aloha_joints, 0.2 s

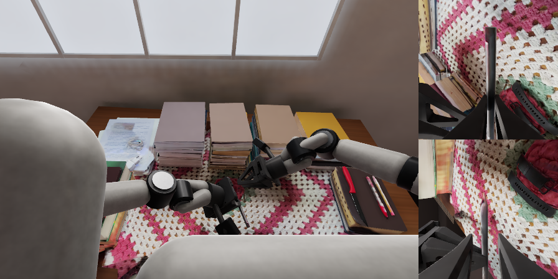R joints -27 50 -49 -102 97 52 -3, 396 -43 141, -4 78 -63, 19 -61 -77, 26. L joints -26 56 -70 -120 -63 -12 -23, 340 -20 123, 18 -67 -72, -21 69 -69, 8. Torso joints 720. Base. Camera 61 61 672, 69 0 -72, 0 -100 0
[-0.460, 0.973, -1.227, -2.087, -1.099, -0.205, -0.398, 0.08, -0.468, 0.867, -0.851, -1.781, 1.697, 0.911, -0.058, 0.28, 0.720, 0.000, 0.000, 0.000]

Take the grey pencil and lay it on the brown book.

[-0.460, 0.973, -1.222, -2.089, -1.099, -0.200, -0.398, 0.00, -0.468, 0.867, -0.851, -1.781, 1.697, 0.911, -0.058, 0.30, 0.720, 0.000, 0.000, 0.000]
